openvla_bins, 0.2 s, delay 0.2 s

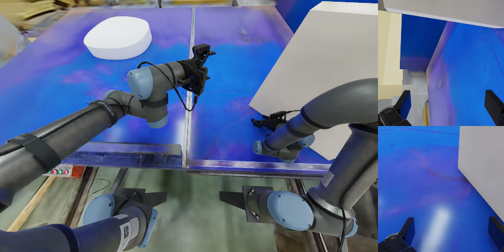R 480 -57 839, -27 -40 87, 95 -28 16, 87. L 88 -241 478, 72 -43 54, -11 70 71, 87. Camera 749, -3 -47 -88

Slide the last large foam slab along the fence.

129 127 128 128 128 128 255 128 128 128 128 128 128 254
